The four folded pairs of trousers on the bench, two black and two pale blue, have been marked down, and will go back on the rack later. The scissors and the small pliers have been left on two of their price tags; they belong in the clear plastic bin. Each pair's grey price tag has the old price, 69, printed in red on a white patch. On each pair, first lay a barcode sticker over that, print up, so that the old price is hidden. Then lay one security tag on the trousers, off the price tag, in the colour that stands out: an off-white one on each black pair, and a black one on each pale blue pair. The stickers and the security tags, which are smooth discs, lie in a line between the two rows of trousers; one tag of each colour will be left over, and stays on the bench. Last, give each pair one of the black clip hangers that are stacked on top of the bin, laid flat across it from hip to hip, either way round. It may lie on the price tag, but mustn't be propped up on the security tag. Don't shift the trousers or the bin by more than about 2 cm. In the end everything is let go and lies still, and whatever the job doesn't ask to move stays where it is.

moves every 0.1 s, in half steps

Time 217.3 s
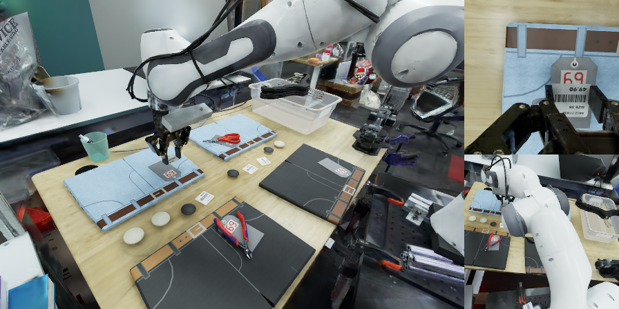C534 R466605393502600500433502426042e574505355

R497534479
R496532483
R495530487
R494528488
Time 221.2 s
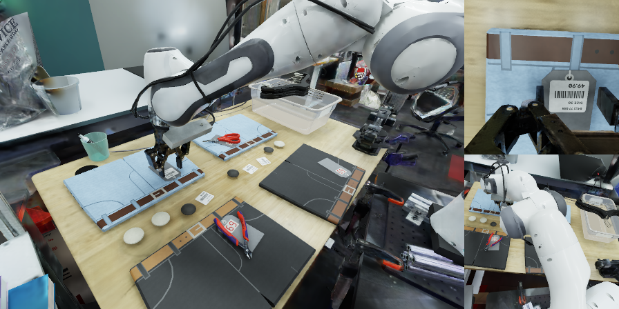C534 R465613390500600500434500425059e574507354

R541424511
R566440515498498498500
R586458519
R598478520
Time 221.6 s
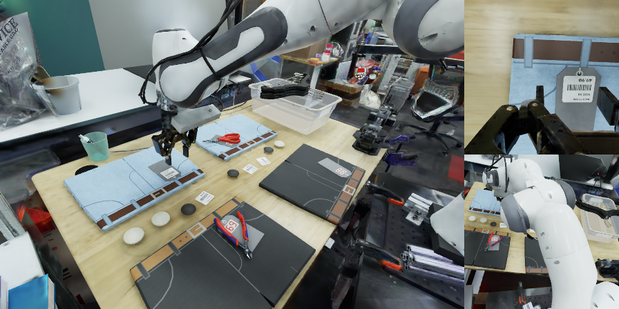C534 R472603393499600501433500425059e578493353

R604490519498496498500
R604494519
R602494519498496498500
R600492519
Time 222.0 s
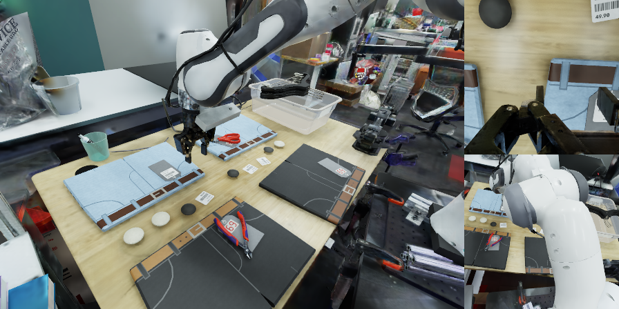C534 R486604396501600501434501425059e583482352

R598490520498496500500
R596490522
R593488523498496502500
R591488525
